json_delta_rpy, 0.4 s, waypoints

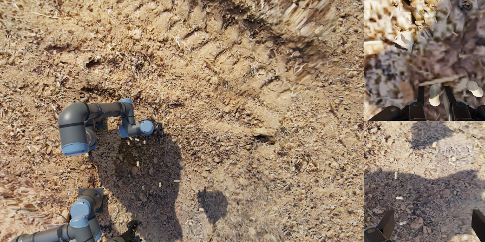R 379 -329 456, 47 3 -88, 1 -100 -2, 87. L 374 177 23, -8 -12 -99, -6 -99 12, 24. Camera 562 250 1991, 2 0 -100, 100 0 2

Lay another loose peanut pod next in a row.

{"right": {"position": {"x": 0.0, "y": 0.0, "z": 0.1}}, "left": {"position": {"x": -0.3, "y": -1.0, "z": -0.6}, "rotation": {"roll": -0.1, "pitch": 0.0, "yaw": 0.0}, "grip": 0.14}}
